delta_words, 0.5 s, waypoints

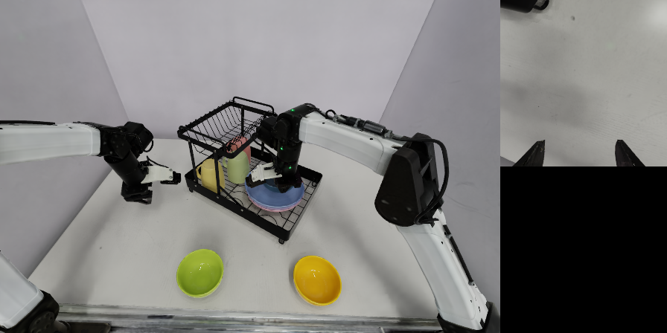R 107 483 454, 3 99 10, 14 9 -99, 5. L -303 496 446, 0 97 25, 20 25 -95, 59. Camera 591, 1 66 76, 100 -1 0

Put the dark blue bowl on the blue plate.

R left 7 up 20 tipaway 2 ccw 1 tipleft 2 close 5 L left 1 down 1 near 2 tipaway 0 open 1
